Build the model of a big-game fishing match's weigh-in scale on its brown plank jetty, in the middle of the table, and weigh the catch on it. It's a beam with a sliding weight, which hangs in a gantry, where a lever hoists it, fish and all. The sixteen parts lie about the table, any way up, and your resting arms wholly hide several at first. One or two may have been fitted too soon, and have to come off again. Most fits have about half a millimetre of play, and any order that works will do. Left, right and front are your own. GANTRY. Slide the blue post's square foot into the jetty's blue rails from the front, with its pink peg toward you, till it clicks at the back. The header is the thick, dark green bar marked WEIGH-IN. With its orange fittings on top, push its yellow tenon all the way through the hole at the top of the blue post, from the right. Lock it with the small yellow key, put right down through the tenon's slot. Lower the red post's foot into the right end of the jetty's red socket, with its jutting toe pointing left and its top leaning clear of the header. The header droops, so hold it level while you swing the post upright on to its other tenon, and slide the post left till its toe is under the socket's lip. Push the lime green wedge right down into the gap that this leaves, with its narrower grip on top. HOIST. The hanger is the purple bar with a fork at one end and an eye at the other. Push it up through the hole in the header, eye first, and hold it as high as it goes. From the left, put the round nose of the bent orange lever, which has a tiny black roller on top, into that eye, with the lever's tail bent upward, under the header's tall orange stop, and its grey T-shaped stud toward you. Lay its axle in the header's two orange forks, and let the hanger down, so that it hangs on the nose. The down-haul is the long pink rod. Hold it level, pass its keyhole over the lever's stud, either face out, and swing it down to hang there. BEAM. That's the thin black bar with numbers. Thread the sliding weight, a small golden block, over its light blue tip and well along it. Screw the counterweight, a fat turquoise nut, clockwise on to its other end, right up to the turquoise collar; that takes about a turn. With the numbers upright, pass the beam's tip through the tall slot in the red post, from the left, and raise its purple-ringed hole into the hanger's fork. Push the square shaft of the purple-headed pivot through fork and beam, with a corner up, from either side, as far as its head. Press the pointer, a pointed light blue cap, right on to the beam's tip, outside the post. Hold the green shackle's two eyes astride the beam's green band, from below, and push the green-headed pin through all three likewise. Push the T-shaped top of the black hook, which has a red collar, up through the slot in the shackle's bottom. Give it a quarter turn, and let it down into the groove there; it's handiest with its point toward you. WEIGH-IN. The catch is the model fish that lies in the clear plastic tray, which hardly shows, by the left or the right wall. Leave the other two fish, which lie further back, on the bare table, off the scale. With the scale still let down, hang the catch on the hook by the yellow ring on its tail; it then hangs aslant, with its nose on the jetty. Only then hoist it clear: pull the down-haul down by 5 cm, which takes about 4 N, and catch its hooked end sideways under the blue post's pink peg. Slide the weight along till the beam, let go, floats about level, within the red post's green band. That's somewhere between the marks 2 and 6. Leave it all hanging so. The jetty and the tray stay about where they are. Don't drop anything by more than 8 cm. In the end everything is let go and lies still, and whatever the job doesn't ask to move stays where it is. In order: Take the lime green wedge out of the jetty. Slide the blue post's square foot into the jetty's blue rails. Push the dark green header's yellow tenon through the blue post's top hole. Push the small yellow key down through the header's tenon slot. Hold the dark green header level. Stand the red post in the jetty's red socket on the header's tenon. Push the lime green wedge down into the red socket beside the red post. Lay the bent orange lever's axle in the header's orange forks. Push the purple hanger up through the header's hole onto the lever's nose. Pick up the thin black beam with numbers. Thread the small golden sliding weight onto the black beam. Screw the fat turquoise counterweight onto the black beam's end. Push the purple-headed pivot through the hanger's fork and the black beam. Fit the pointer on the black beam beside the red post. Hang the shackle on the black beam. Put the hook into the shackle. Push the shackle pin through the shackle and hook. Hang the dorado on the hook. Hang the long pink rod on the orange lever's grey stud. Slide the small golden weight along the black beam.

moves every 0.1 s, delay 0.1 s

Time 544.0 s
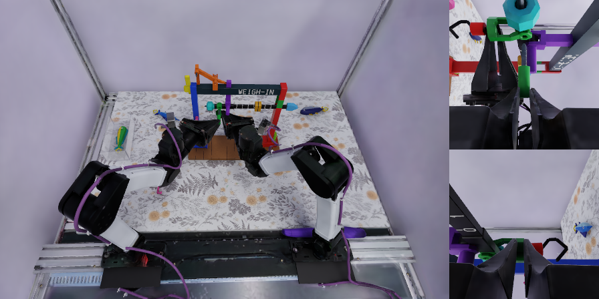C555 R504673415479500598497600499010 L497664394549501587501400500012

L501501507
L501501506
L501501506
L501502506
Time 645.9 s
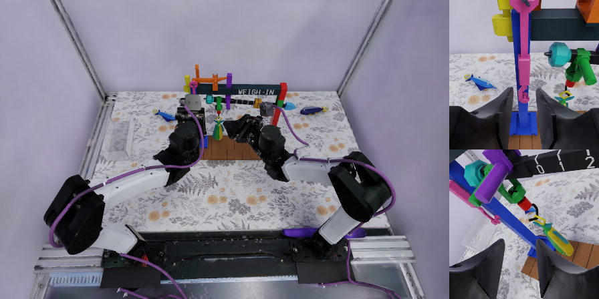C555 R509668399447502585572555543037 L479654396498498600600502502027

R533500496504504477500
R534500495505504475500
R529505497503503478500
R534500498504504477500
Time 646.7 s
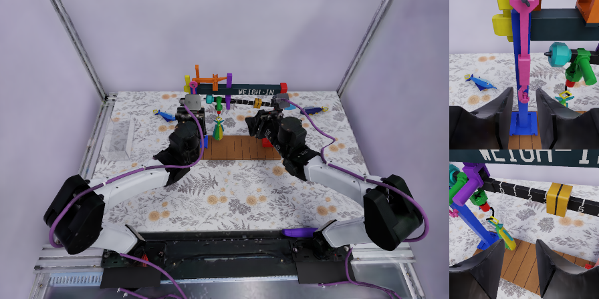C555 R527661399456508590589521541037 L479654396498498600600502502027

R524496500504503482500
R522493500504503485500
R515493500504501489500
R508494505503501492500
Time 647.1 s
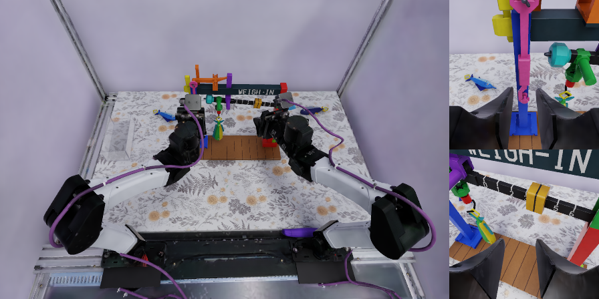C555 R533660399460511591592508539037 L479654396498497600600501502027

R503495509502500495500
R500496512502500496500
R499497514502500497500
R498499514501500496500
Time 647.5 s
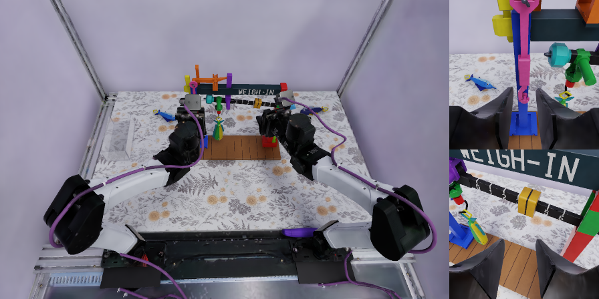C555 R535659401461511592592504539037 L479654396498497600600501502027

R497498514502500497500
R497494512502500498500
R498495509
R499495507
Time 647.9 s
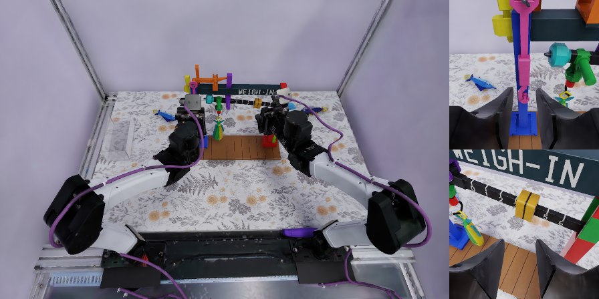C555 R534660403462512592592502538037 L479654396498497600600501502027

R499496506
R499497505
R499497504
R499497503
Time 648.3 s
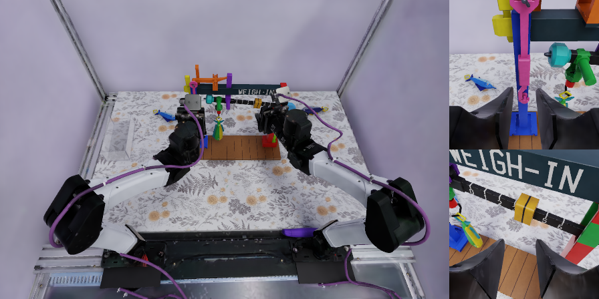C555 R534660404462512592592501538037 L479654396498497600600501502027

R500497502
R500498501
R499498500
R499498500
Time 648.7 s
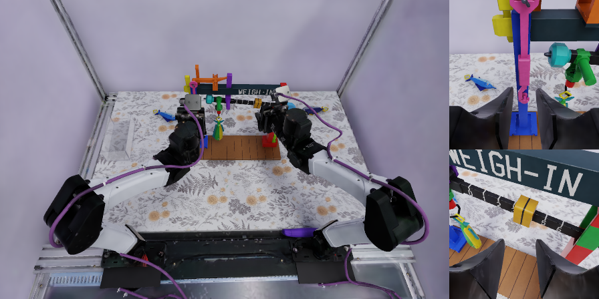C555 R534659404462512592592501538037 L479654396498497600600501502027

hold
hold
hold
hold
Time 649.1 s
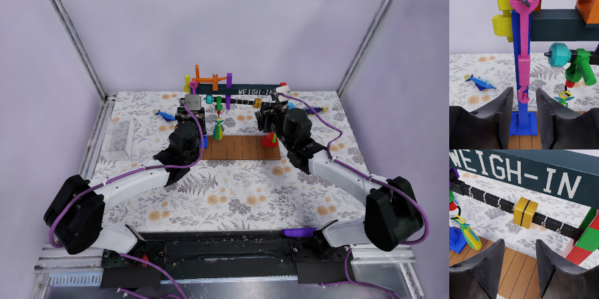C555 R534659404462511592592501538037 L479654396498497600600501502027

hold
R498501503
R497501507
R497501507
R497500508
R497499507
R497497507
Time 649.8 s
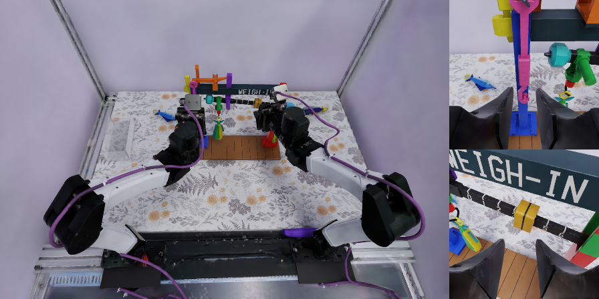C555 R532660407462512592592501538037 L479654396498497600600501502027

R497498508
R497498508
R497499508
R499500506
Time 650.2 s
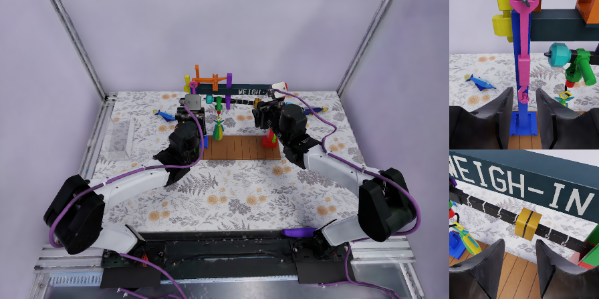C555 R531659409461511592592501539037 L479654396498497600600501502027

R500499503
R501498502
R501498501
R501498501
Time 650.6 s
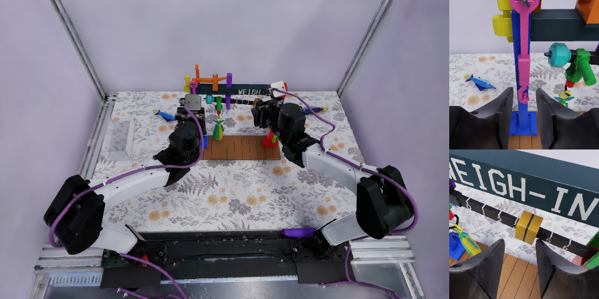C555 R531659409461511592592501539037 L479654396498497600600501502027

R502499501
R502499501
hold
hold
hold
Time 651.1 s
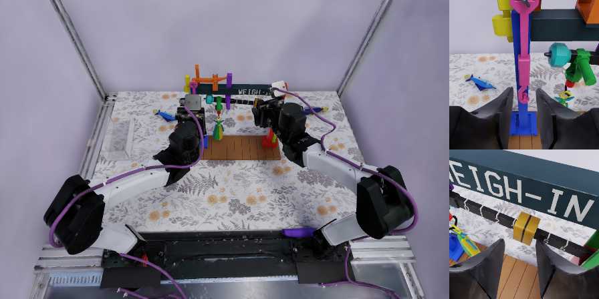C555 R531659410462511592592501538037 L479654396498497600600501502027

R497500500
R495500500
R493500500
R493500500
R491501499
R490501499
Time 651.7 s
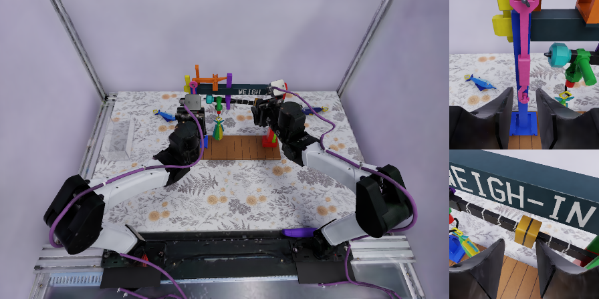C555 R530659410461511592592501539037 L479654396498497600600501502027

R490501499
R490501499
R490501498
R490501498
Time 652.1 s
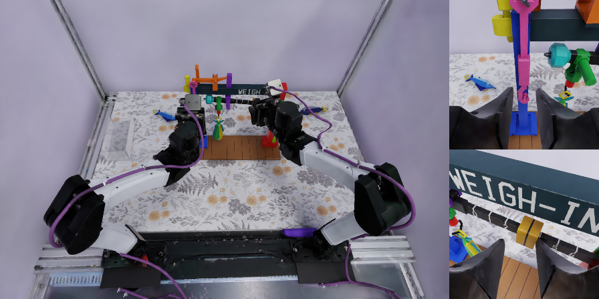C555 R528658410461511592592501539037 L479654396498497600600501502027

R489501498
R489501499
R491501498
R494501498
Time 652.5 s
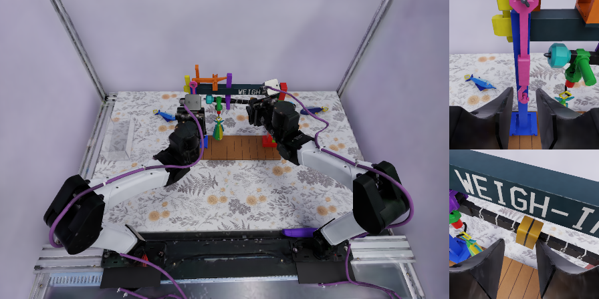C555 R526658411461510592592500539037 L479654396498497600600501502027

R496502498
R496502498
R496502498
R496502498
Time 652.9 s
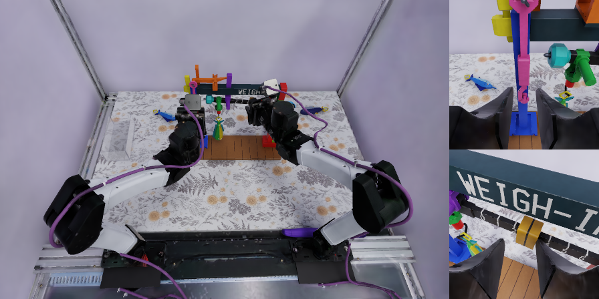C555 R525658410462510592592500538037 L479654396498497600600501502027

R497502498
R499502499
hold
hold
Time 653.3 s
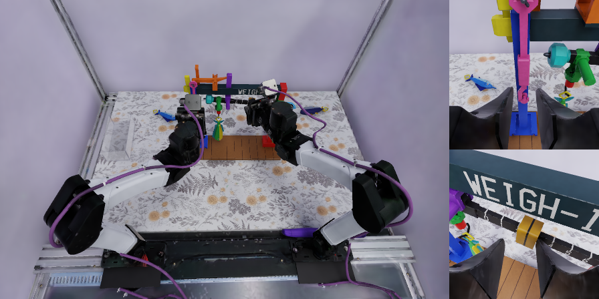C555 R525658410462510592592501539037 L479654396498497600600501502027

hold
R500502500
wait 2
R503501499
R505501498
R505501498
R505501498
R505501498
R505501498
R504501498
R503500498
R503499498
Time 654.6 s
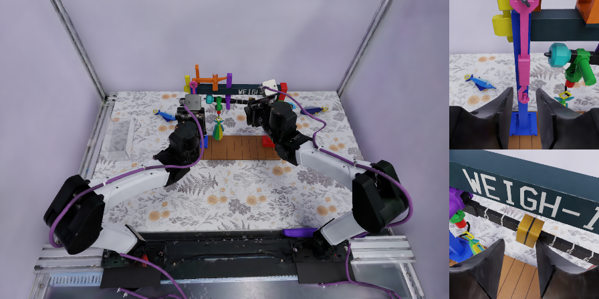C555 R525659410462511592592501539037 L479654396498497600600501502027

R503500498
R502501498
R501504499
R500504500
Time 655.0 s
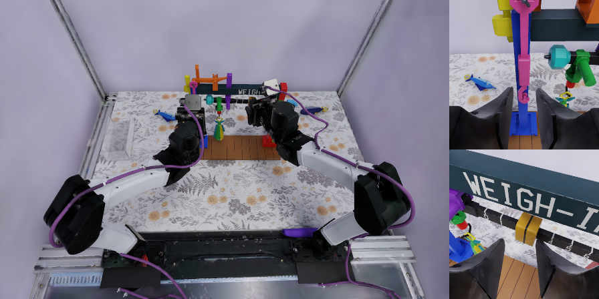C555 R526658409462511592592501539037 L479654396498497600600501502027

R500503500
hold
hold
hold
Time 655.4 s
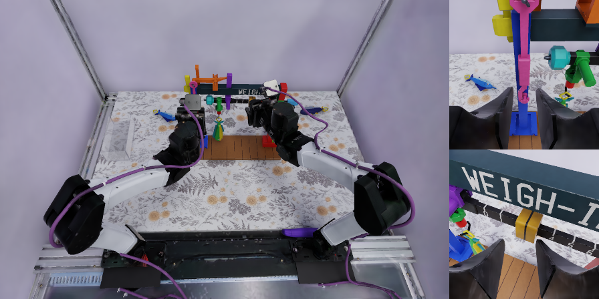C555 R526658409462511592592501539037 L479654396498497600600501502027

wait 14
R501496502
R501492502501499500500
R501492502
R500493502
R499492501
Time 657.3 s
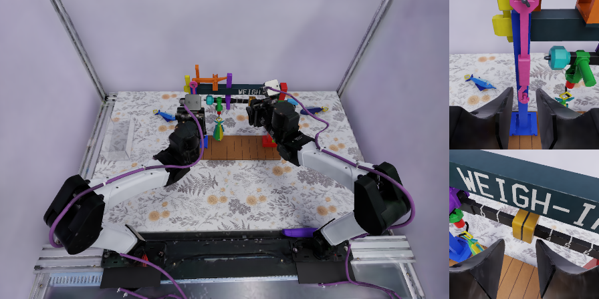C555 R526658410462511592592501539037 L479654396498497600600501502027

R498492501
R498492500
R498492500
R498493501
R499493501
R499494500
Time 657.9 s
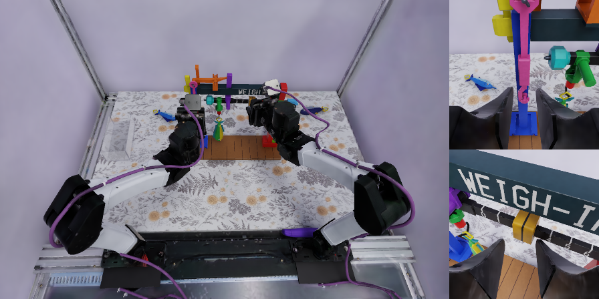C555 R526657410461510591592501539037 L479654396498497600600501502027

R500497500
hold
R498499500
R496498500
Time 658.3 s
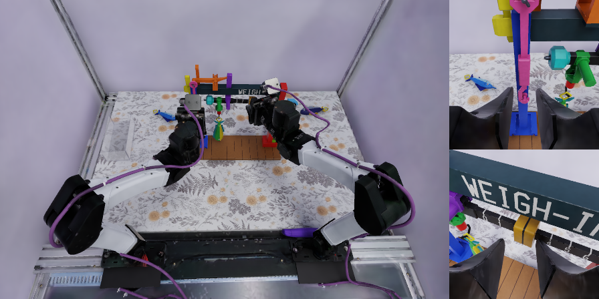C555 R526657410461510591592501539037 L479654396498497600600501502027

R494498500
R494500500
R494503500
R495504500
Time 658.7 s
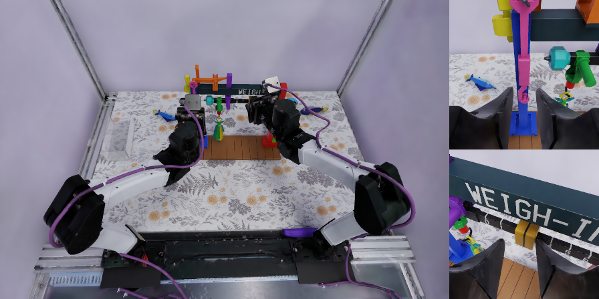C555 R525655410460509591592501540037 L479654396498497600600501502027

R496505501
R496505501
R497505501
R496505500
R497505500
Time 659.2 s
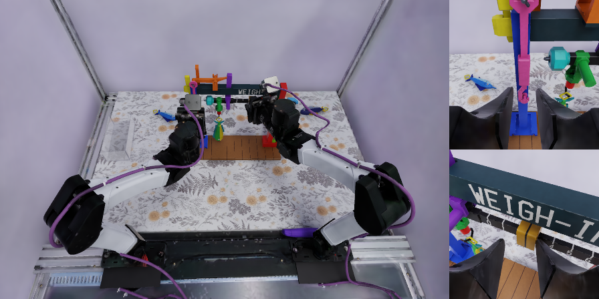C555 R525655410461510591592501540037 L479654396498497600600501502027

R498504500
hold
hold
hold
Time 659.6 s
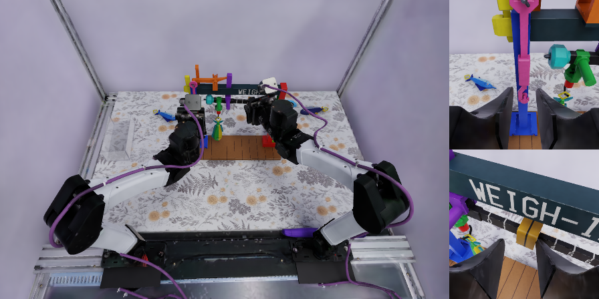C555 R524656410461510591592500539037 L479654396498497600600501502027

hold
R502500499
R505500498
R505500498
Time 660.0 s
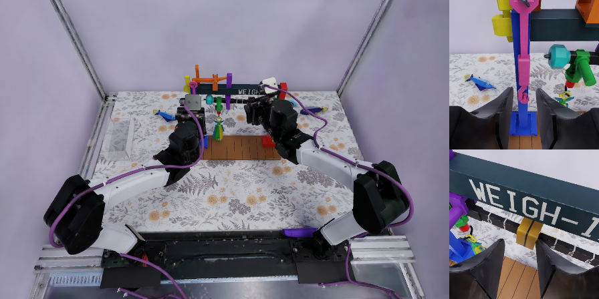C555 R524656410461510591592500539037 L479654396498497600600501502027

R505500498
R504501498
R504500498
R504501498
R503501498
R503500498
R502498499
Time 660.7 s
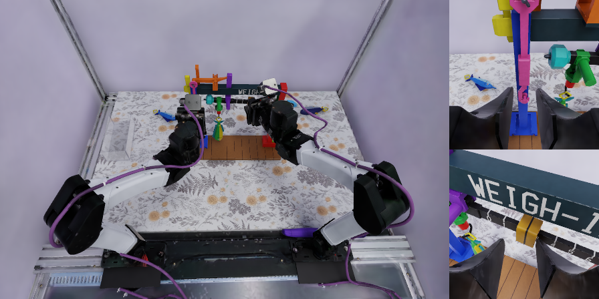C555 R525657409461511591592500539037 L479654396498497600600501502027

R501497500
hold
hold
hold
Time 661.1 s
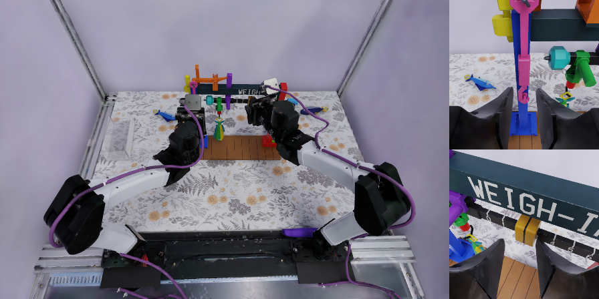C555 R525656409461510591592500539037 L479654396498497600600501502027

hold
hold
hold
hold
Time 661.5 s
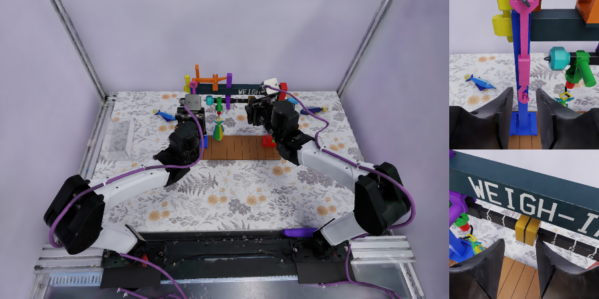C555 R525656409461510591592500539037 L479654396498497600600501502027

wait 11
R504500491
R507499482
R511498473
R511494470
R510494472
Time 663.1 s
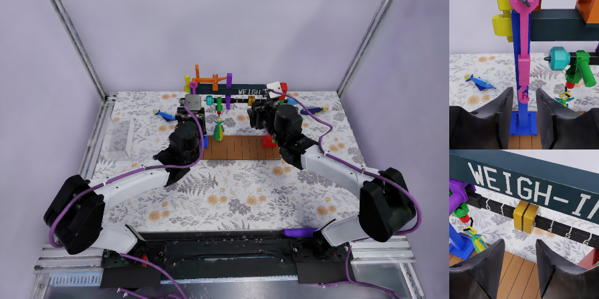C555 R528655404461509592592501539037 L479654396498497600600501502027

R507500476
R504506483497500498500
R504508486496501498500
R504508488497501498500
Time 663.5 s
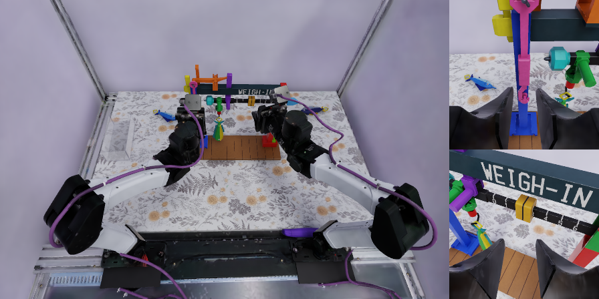C555 R530653399460507591591501540037 L479654396498497600600501502027

R504508487497501498500
R504506486497501498500
R504505487498501498500
R504505487
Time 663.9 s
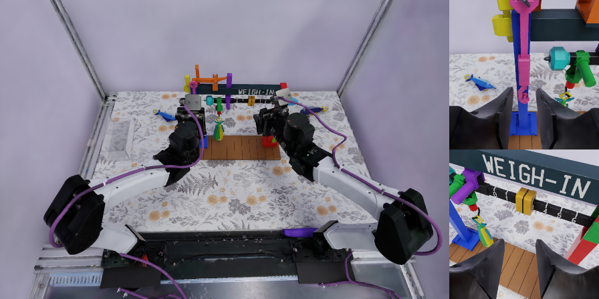C555 R531653396460508591591501541037 L479654396498497600600501502027

R503507490497501498500
R502508493497501498500
R501507495497501498500
R501507496498501498500
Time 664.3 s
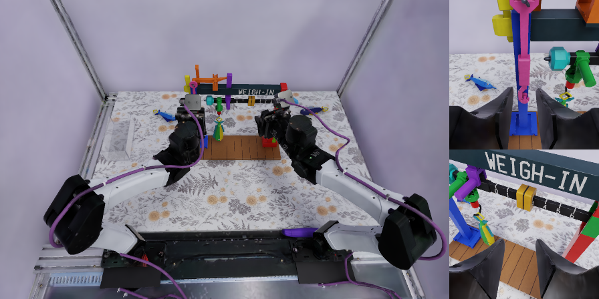C555 R532653394460508591591501541037 L479654396498497600600501502027

R500507496
R500506496
R500505497
R501503498
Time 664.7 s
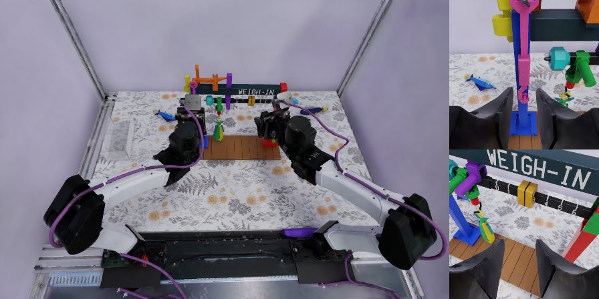C555 R532654394460510591592500540037 L479654396498497600600501502027

R502501499
hold
hold
hold
